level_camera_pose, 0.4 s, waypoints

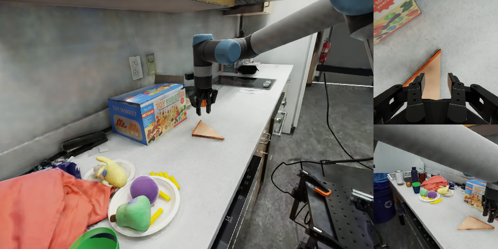R 59 323 760, 1 100 -1, 90 0 44, 38. Camera 402, -2 46 89, 100 5 0
R515581440501600499590500544038

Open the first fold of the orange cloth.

R513585443500600499590500544038
